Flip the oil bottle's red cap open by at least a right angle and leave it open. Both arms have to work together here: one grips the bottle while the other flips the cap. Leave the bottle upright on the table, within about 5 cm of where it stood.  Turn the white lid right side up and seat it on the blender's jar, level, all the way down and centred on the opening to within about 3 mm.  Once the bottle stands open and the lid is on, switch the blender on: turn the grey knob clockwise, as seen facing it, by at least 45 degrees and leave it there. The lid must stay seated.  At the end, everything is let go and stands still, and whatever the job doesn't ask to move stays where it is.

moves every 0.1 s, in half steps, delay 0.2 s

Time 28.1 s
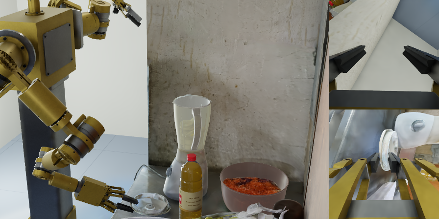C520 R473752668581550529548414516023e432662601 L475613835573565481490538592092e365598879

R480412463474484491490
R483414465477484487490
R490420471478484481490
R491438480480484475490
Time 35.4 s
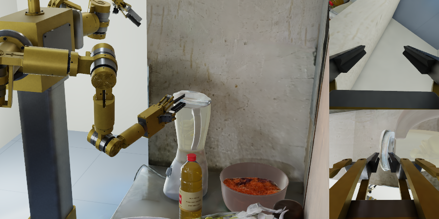C520 R518655699560487579508599511027e456602609 L475613835573565481490538592092e365598879

R507482503474500515507
R505482507475500517506
R505484507475500517508e461400500
R506482508476498514506e458410495
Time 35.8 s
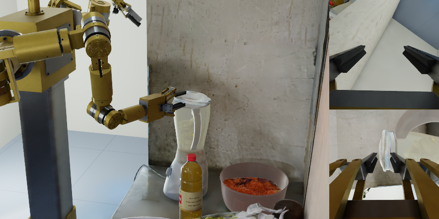C520 R520654700561515578490599489037e451576609 L475613835573565481490538592092e365598879

R511480505477500516507
R508486509477500516505
R507486510476500514508
R508490509474500515506e460450505
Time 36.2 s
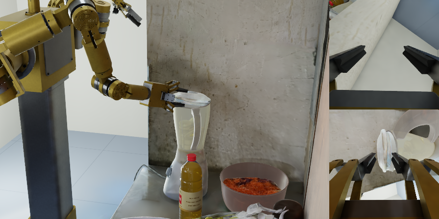C520 R520654701556538574476593471044e442559611 L475613835573565481490538592092e365598879

R501488502486498507500e481474484
R494484492
R490498482
R489500483
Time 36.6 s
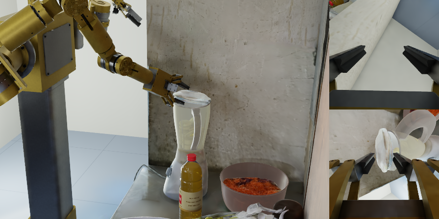C520 R520653702553550569470587461049e436551612 L475613835573565481490538592092e365598879

R488498482
R488500482e497496475
R485488474500500500511e492488464
R479476469501502502511
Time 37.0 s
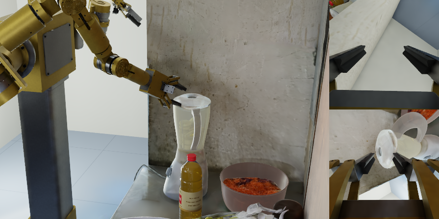C520 R517653698553550569471587460049e435548608 L475613835573565481490538592092e365598879

R472464456500502500538
R466458450500500500533
R464454444502500499521
R463452443502502499505
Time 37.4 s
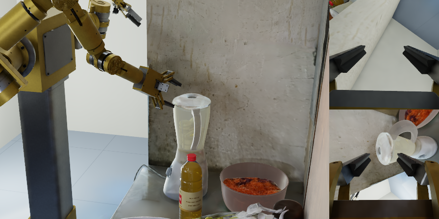C520 R511647689552550569469586460086e430544600 L475613835573565481490538592092e365598879

R481470465
R499486491
hold
hold
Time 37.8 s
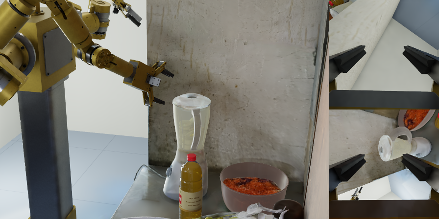C520 R506641682553549569470587461090e423539592 L475613835573565481490538592092e365598879

R503502498e502502499
R513502494504504502500e506506498
R527502486507508503500e511510498
R540504477511512505500e518514498
R551508468513516508500e522518497
